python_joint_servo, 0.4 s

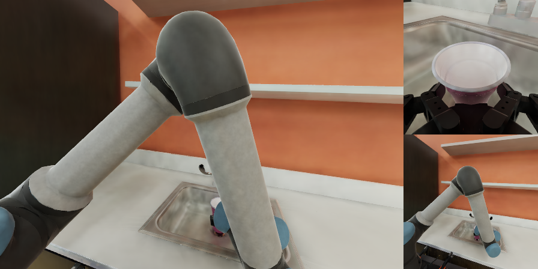R joints -243 -46 114 -134 -31 -117, 526 -275 68, 68 57 -47, 65 -76 0, 84. Camera -62 -324 508, 95 25 -16, 27 -96 6
arm.servo_j([-4.246, -0.801, 1.992, -2.342, -0.534, -2.046])
arm.gripper.move(0.084)

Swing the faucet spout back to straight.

arm.servo_j([-4.277, -0.821, 1.992, -2.275, -0.548, -2.100])
arm.gripper.move(0.085)
